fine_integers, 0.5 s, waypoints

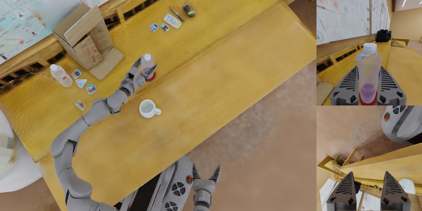R 359 -251 141, 76 5 -64, -28 92 -26, 119. L 759 228 208, 92 -14 -37, -15 -99 -1, 80. Camera 210 -47 1533, 25 10 -96, 36 -93 0
35868,-25054,14102,-4729,22261,-1484,11870,75876,22791,20759,25280,-1991,17206,8041

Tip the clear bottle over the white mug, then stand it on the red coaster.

35869,-25055,14103,-4728,22261,-1484,11934,75934,22661,19273,25185,-1937,17208,4060
